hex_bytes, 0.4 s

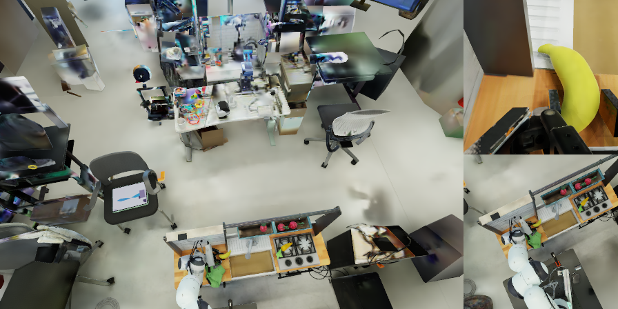R -67 1834 210, 77 61 19, 25 -1 -97, 35. Camera 1851, 0 86 50, 100 0 0

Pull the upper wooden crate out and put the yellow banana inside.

8477E57DF800800800FF8
